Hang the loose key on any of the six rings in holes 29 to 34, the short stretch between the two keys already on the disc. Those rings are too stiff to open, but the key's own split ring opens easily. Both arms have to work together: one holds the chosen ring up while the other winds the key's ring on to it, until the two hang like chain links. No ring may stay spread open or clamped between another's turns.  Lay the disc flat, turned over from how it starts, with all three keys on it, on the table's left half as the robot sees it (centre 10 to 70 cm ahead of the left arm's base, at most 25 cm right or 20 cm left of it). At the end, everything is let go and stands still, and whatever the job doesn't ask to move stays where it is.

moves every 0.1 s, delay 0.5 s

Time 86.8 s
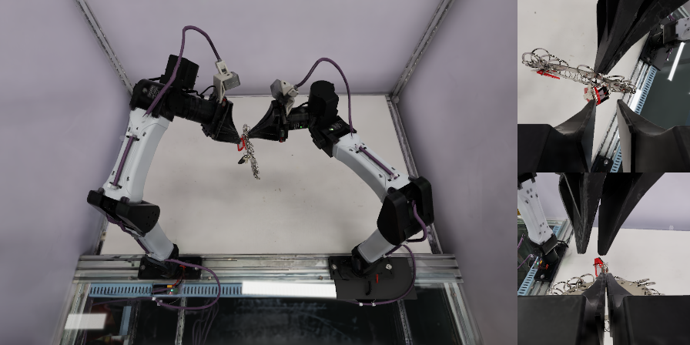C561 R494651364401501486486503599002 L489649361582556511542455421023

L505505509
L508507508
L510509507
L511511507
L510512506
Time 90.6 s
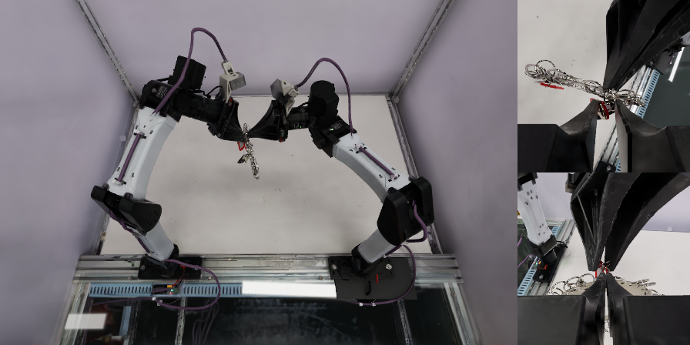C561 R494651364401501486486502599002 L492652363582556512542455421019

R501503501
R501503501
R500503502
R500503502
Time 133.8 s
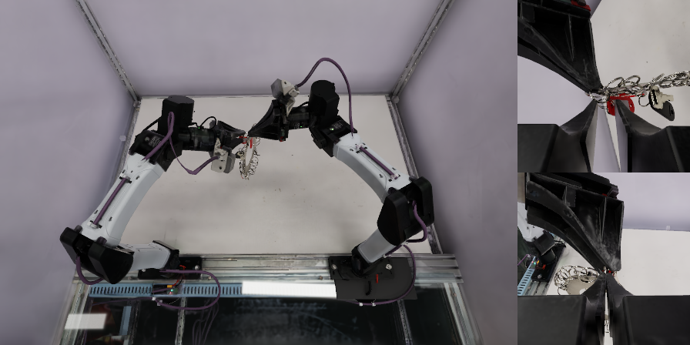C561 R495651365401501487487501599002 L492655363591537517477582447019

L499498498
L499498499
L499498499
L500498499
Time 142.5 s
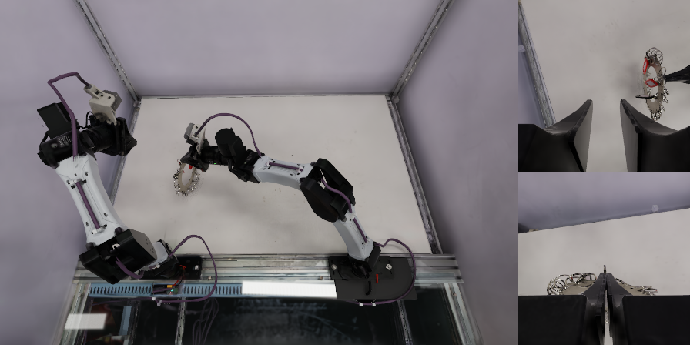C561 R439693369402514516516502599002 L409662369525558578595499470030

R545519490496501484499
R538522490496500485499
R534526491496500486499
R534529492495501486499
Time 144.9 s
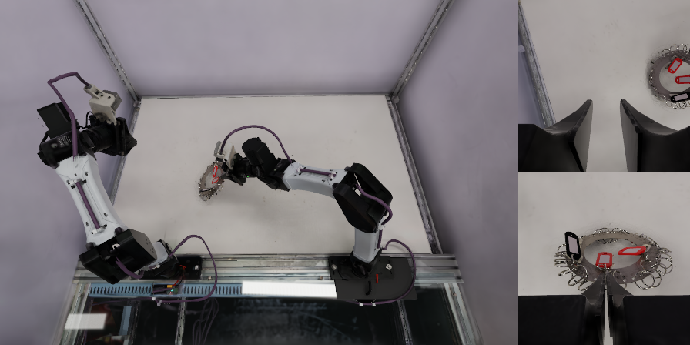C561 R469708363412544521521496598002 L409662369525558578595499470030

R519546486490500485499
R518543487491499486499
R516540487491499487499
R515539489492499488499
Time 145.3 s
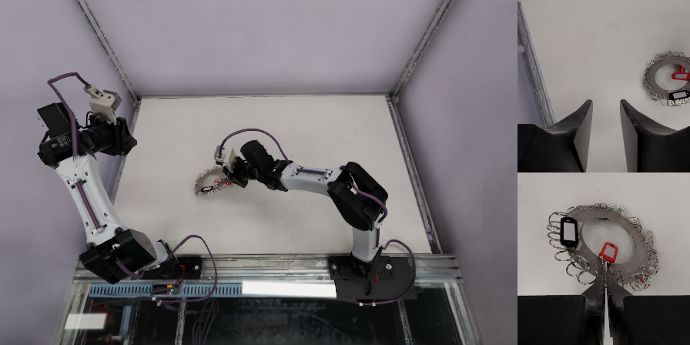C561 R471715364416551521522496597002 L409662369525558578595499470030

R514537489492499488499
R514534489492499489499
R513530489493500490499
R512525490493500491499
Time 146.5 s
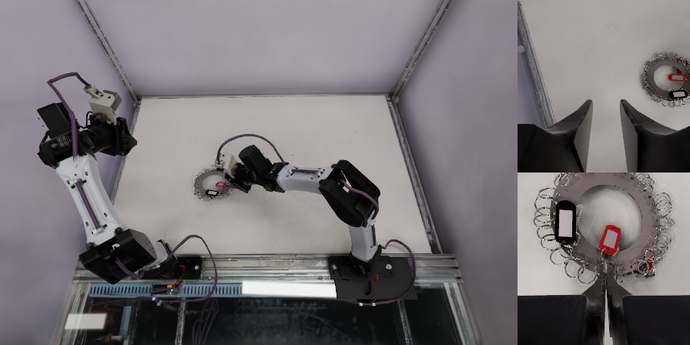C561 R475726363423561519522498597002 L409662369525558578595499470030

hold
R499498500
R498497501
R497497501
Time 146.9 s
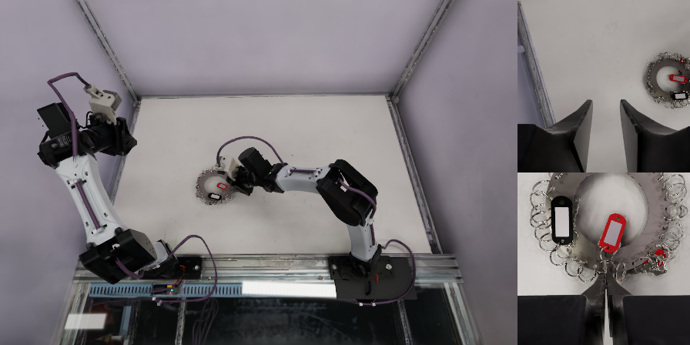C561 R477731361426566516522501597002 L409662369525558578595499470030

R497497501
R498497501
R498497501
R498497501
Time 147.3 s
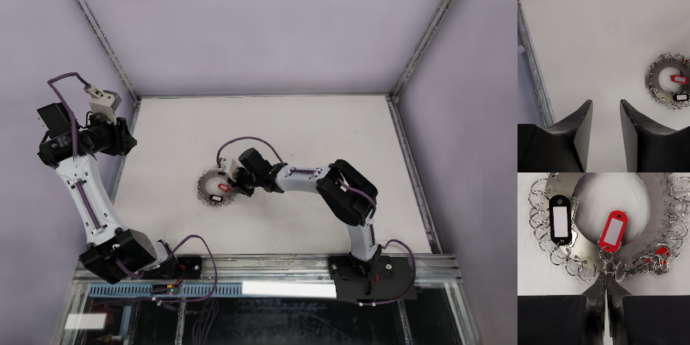C561 R478732360428567515522502597002 L410662369525558578595499470030

R498497501
R498497501501499502514
R498498501501499502509
R498497501501499502508
R497496502
R497495502
R497496501
R498497501
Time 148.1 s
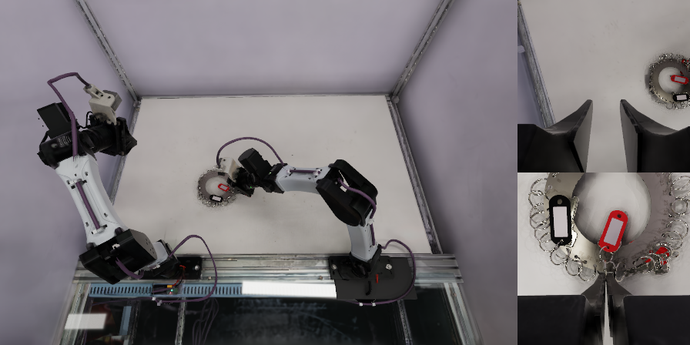C561 R478732360428568516522501597007 L410662369525558578595499470030

R499498500
R499498500
hold
hold
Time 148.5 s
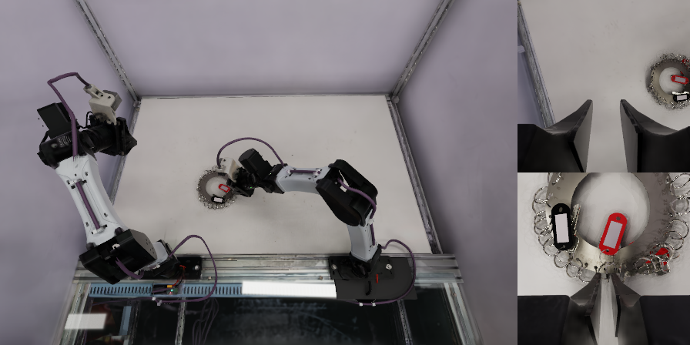C561 R478732360427567516522501598010 L410662369525558578595499470030

hold
hold
hold
R505495499
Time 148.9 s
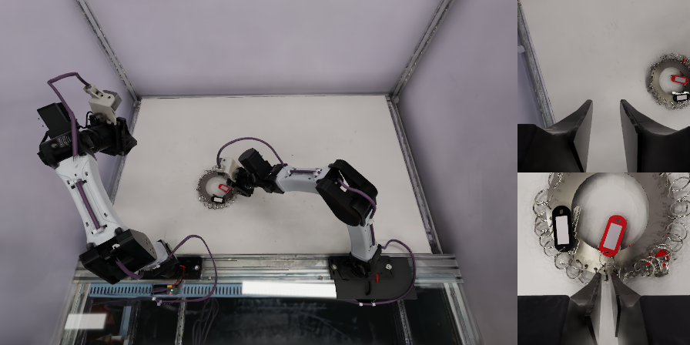C561 R477731360427566516522501598010 L410662369525558578595499470030

R511491498
R516488496
R520484495
R525467495
R530454495
R534446492
R537444490
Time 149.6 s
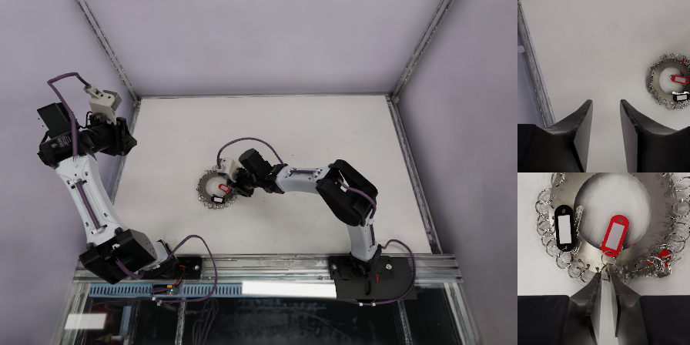C561 R478732360427566515521501598010 L410662369525558578595499470030

R529465489497500497500
R520486491496500496500
R511500493496500496500
R507503496497500496500
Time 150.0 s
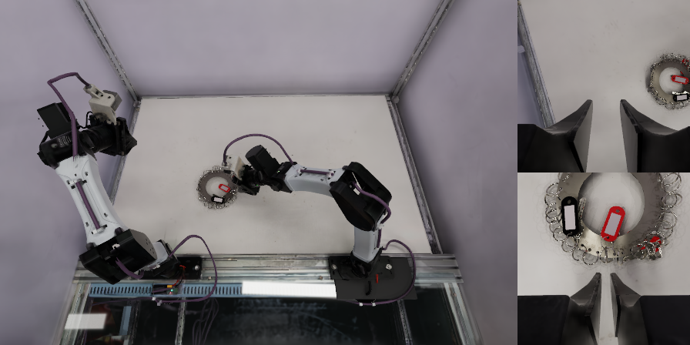C561 R483723359425565516521500598010 L410662369525558578595499470030

R505500498498500497500
R504499499
R502498500
R501496502
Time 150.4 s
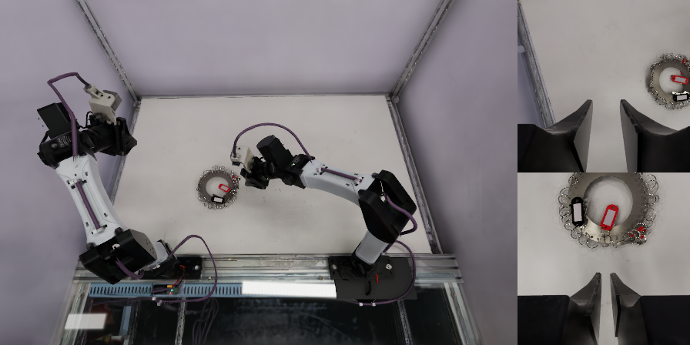C561 R490711358425564517521500598010 L410662369525558578595499470030

R500496502
R500498502
R499498501
hold
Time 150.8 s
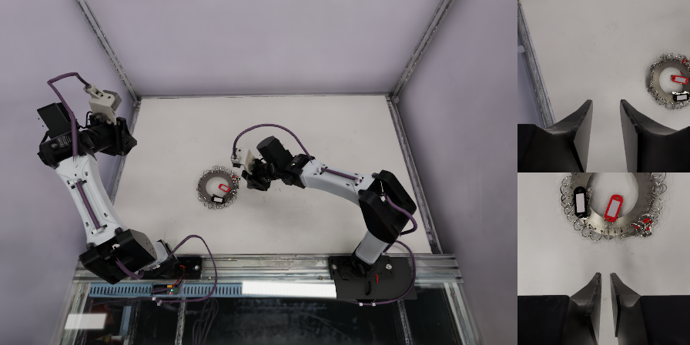C561 R491712356427566515521501598010 L410662369525558578595499470030

hold
hold
hold
hold
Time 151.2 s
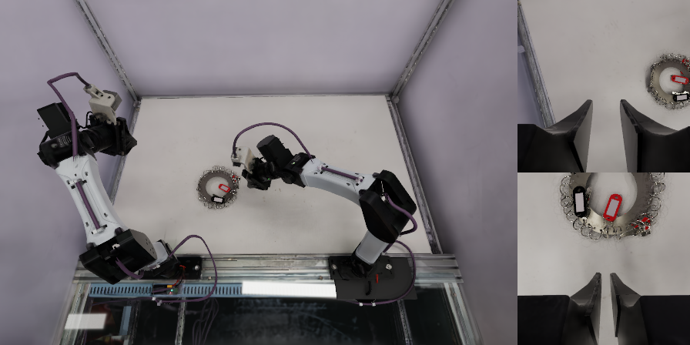C561 R492711357427567515521501598010 L410662369525558578595499470030

R486504501499500496500
R471508503498500492500
R465511504498501490500
R464525501496501484490
R470534497494503480490
R477532499494504481495
R479535499494505479500
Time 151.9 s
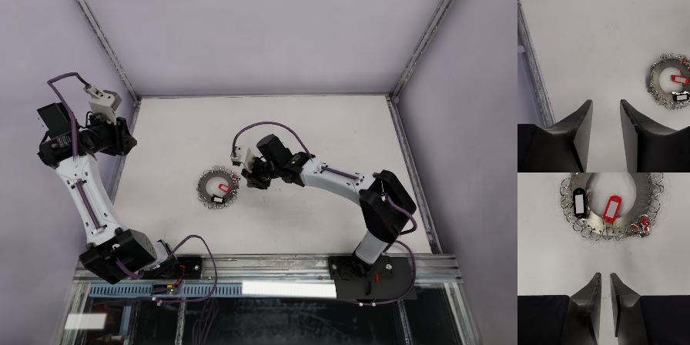C561 R490710358427567515521501598010 L410662369525558578595499470030

R484537497493505478500
R489532498494505481500
R495535495494504481500
R502535493494504480500
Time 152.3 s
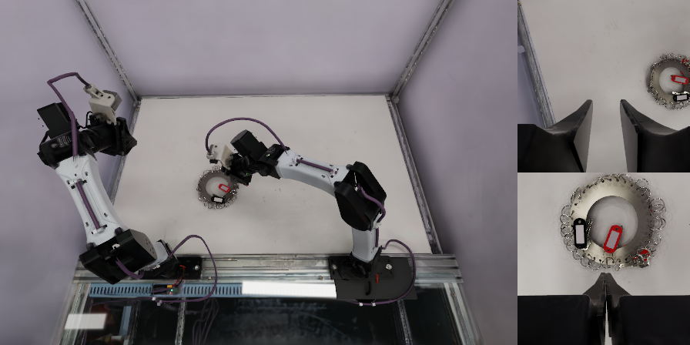C561 R475711360433573513518499598000 L410662369525558578595499470030

R500531496495504482500
R501529495496503484500
R506529492496503486500
R508527491496503489500
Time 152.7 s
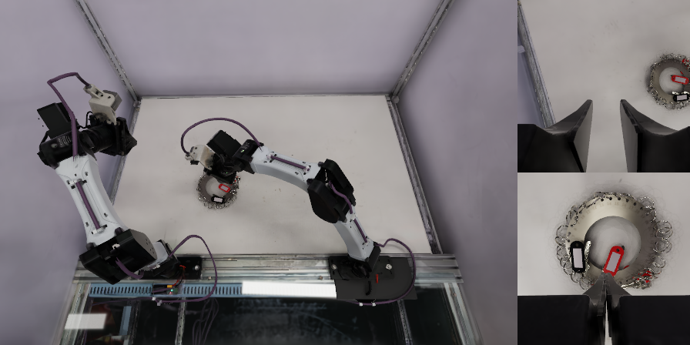C561 R466717362443581511519500598000 L410662369525558578595499470030

R507524493497503492500
R504523495498503494500
R502523496499503495500
R501525496499503495500
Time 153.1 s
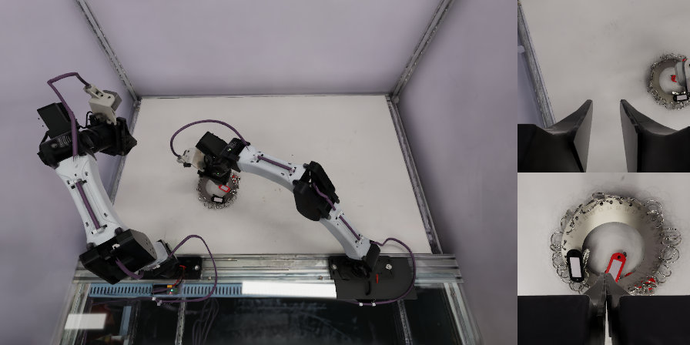C561 R463722362452587509519500598000 L410662369525558578595499470030

R501524496499502495500
R500521496499502495500
R500519496499502496500
R500516496500502496500
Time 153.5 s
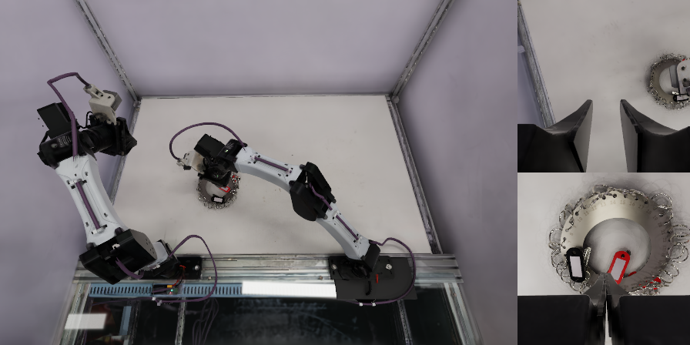C561 R464724362455589508520501598000 L410662369525558578595499470030

R501513496500502497500
R501512497500502497500
R501512497500502497500
R501512498499502497500
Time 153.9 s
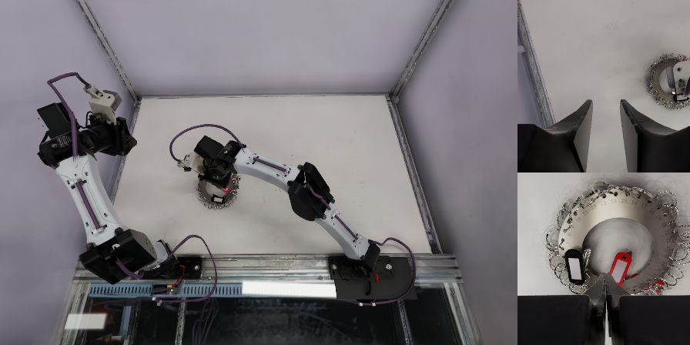C561 R464727361457590507520502598000 L410662369525558578595499470030

R502510499
R502505500
hold
R501496501
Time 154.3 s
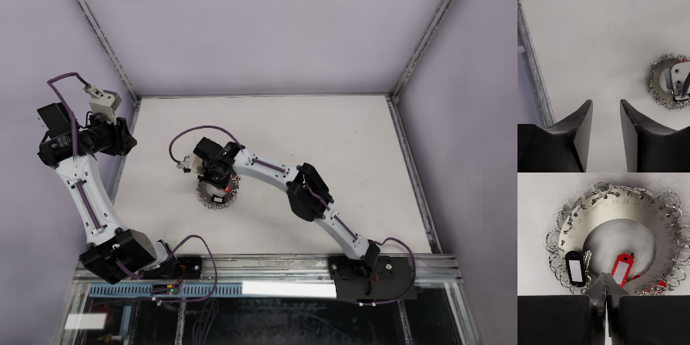C561 R463728361457590508520501598000 L410662369525558578595499470030

R501496501
R500497500
R500497500
R500497500
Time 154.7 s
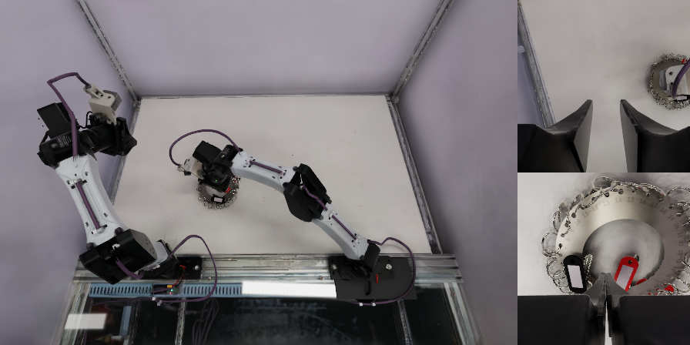C561 R464731360460591508522501598000 L410662369525558578595499470030

R500497500
R500497500
R500497500
R500497500
R501500500
R501502500
R501505500
R501507499
R503508499
R504508499
R508503499
R511496498502499503500
R515495497501499502500
R519495496
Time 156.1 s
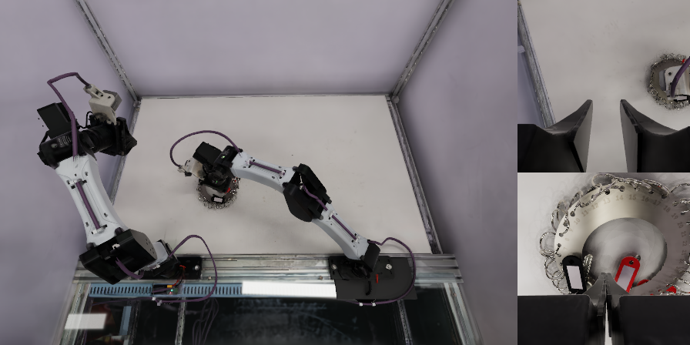C561 R464733360461592507522502597000 L410662369525558578595499470030

R518495498
R517495499
R515495500
R509495500
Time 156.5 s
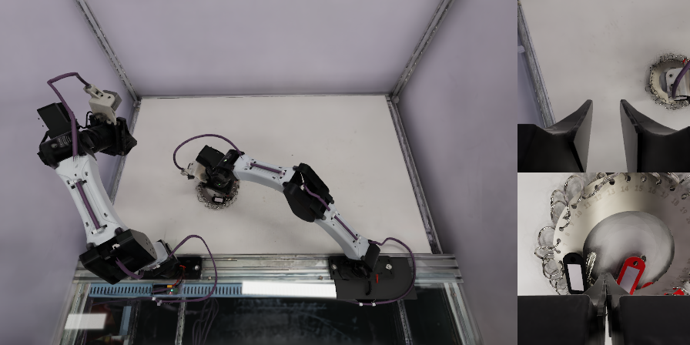C561 R467736359461592508522501598000 L410662369525558578595499470030

R509495500501498502500
R509495499501498502500
R512495499
R512495499
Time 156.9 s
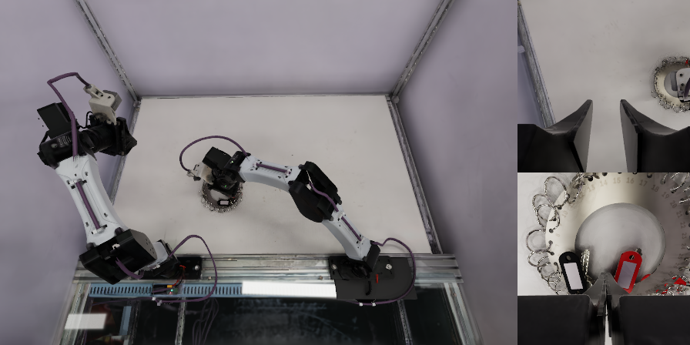C561 R472736357461592508523502597000 L410662369525558578595499470030

R509495500
R506494500
R504494500
R503495500
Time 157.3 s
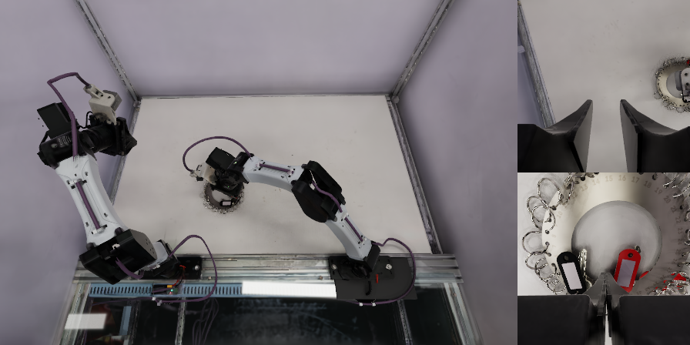C561 R474736357461592508523501597000 L410662369525558578595499470030

R503494500
R503494500
R503495500
R501495501
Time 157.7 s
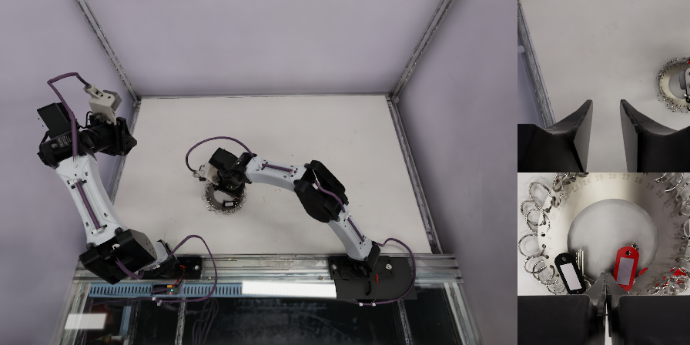C561 R476736357461592508523501597000 L410662369525558578595499470030

R500496500
R499498500
hold
hold
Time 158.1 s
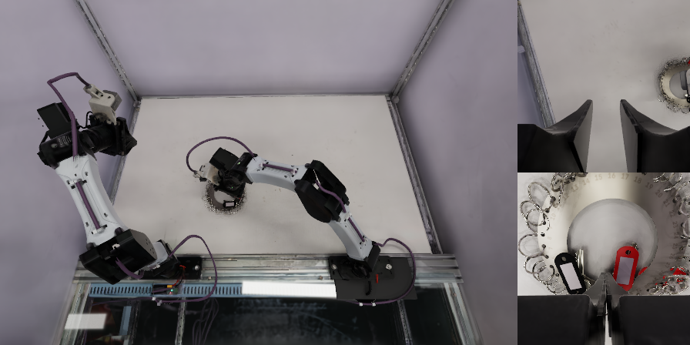C561 R476736357460592508522501597000 L410662369525558578595499470030

hold
R497497501
R495494501
R496481501
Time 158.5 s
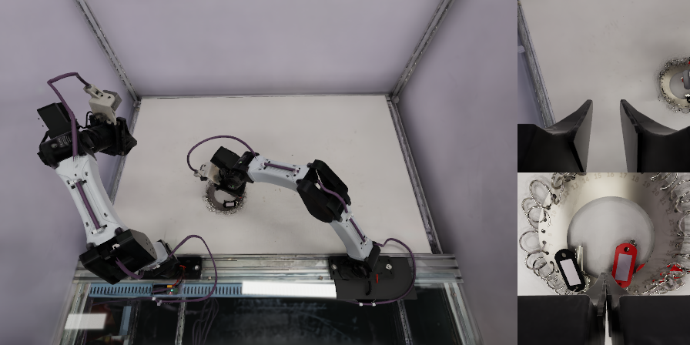C561 R477734357460591508522501598000 L410662369525558578595499470030

R497468501
R510453498500500500514
R525444494500500500512
R535451491501500504518
R536465492501500507507
R533486491500500508505
R516501496500499506500
R506504499501499506507
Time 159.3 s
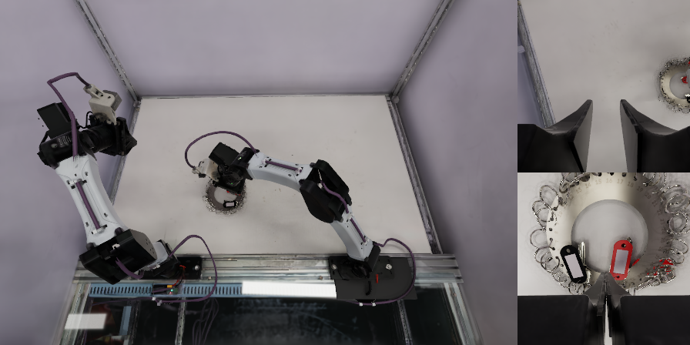C561 R477727357459591508521501598007 L410662369525558578595499470030

R501501501502499507507
R503498501502499508505
R504494502502500508500
R502493504503500508500
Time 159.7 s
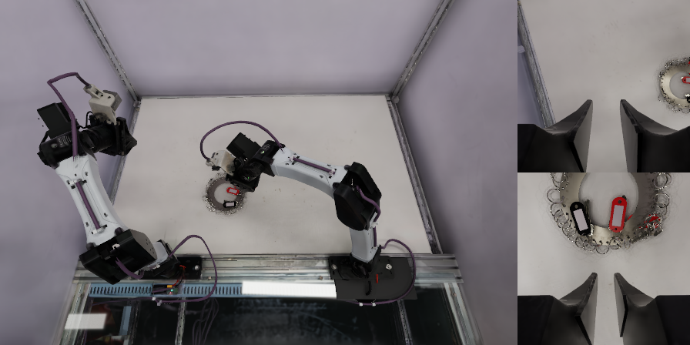C561 R489714354453588510522501597019 L410662369525558578595499470030

R501495503502499507500
R501498501501499506500
R501499501501499505500
R499500502501500504500
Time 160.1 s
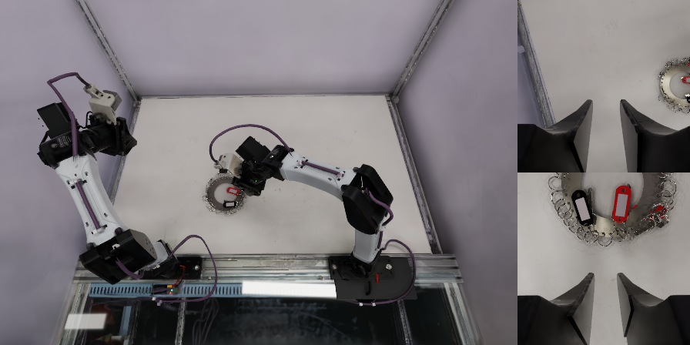C561 R492715353449585510522502598025 L410662369525558578595499470030

R497500502
R495501503
R496502503
R497503502
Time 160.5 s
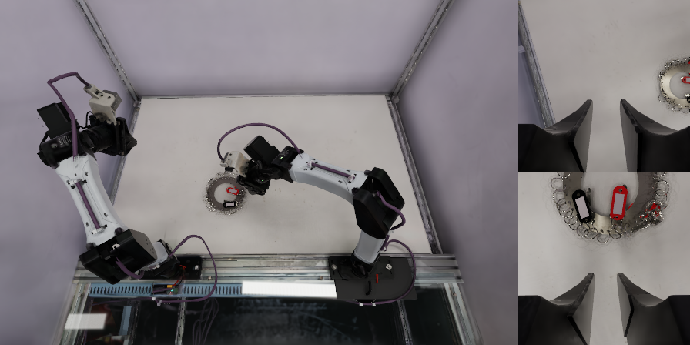C561 R494713353444582511522502598025 L410662369525558578595499470030

R497503502
R497504502
R498504501
R499505501
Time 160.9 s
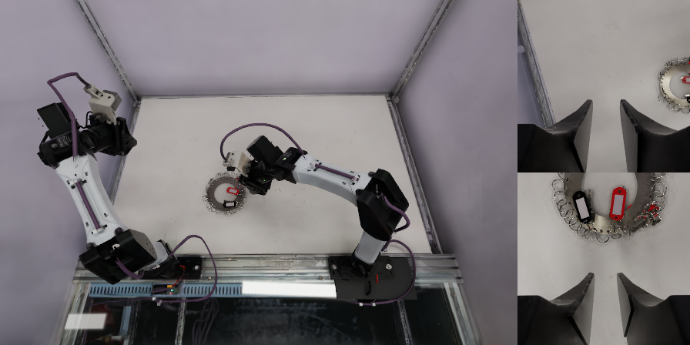C561 R495712353442581512522501598025 L410662369525558578595499470030

R500505500
R501505500
R501505500
R501505500
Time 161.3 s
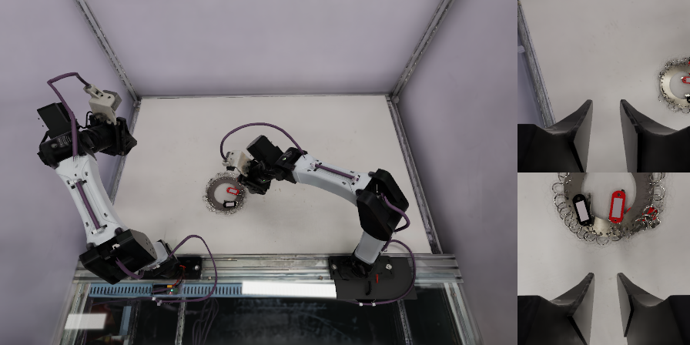C561 R494711353441580513522501598025 L410662369525558578595499470030

R500504499
R500504499
R500503499
R500502499
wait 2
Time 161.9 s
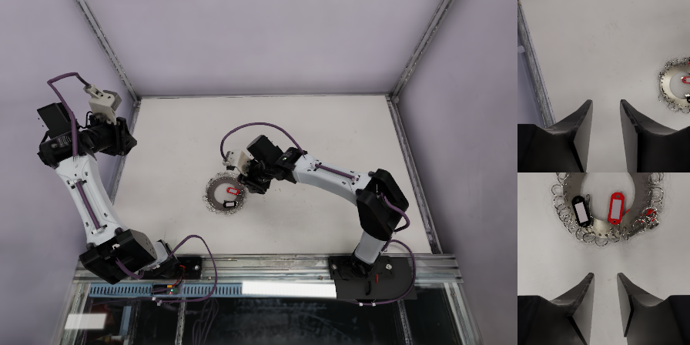C561 R494712353441579513522501598025 L410662369525558578595499470030

hold
hold
hold
hold
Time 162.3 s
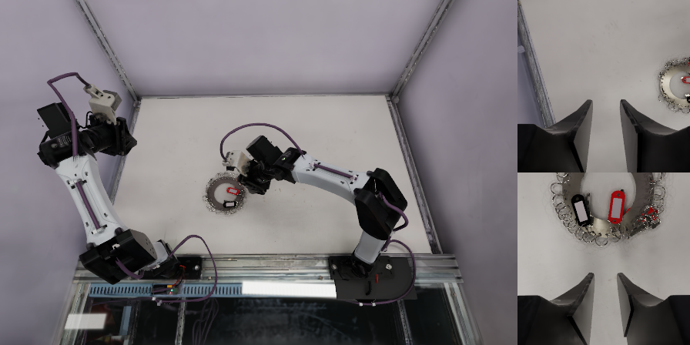C561 R494712353441580512522501598025 L410662369525558578595499470030

hold
hold
hold
hold
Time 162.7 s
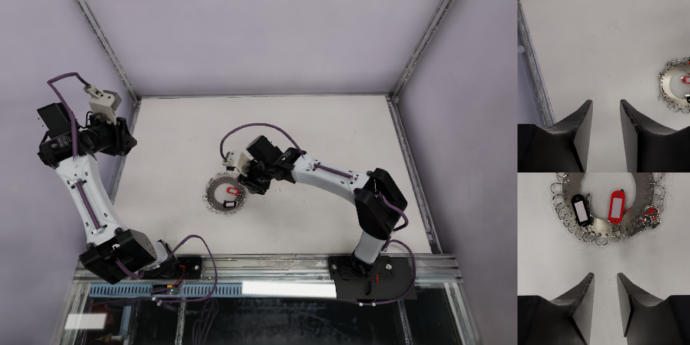C561 R494712353441580512522501598025 L410662369525558578595499470030

hold
hold
hold
hold
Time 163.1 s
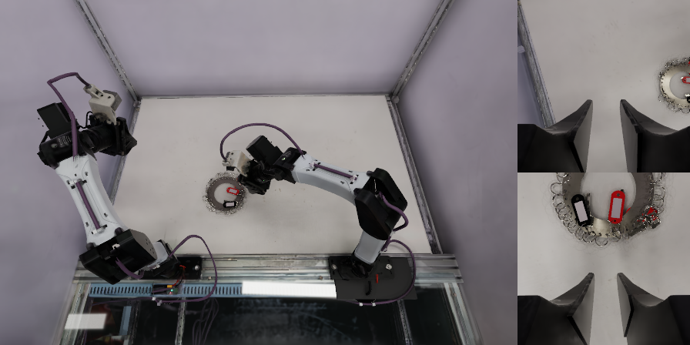C561 R494713353441580512522501598025 L410662369525558578595499470030

done
